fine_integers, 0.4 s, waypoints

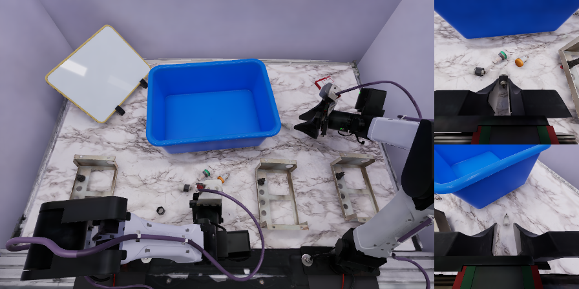R 409 -243 67, 45 83 -32, 88 -47 -1, 42. L 164 57 30, 93 3 -38, 3 -100 -2, 21. Camera -24 32 715, 47 0 -89, 1 -100 1
40941,-24346,6718,-18561,-11039,-13188,4226,16434,5652,2994,-25826,-246,-17343,2063

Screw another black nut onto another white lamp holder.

40785,-24154,6868,-18427,-11000,-13156,4194,16860,6248,2777,-25087,-230,-18301,0
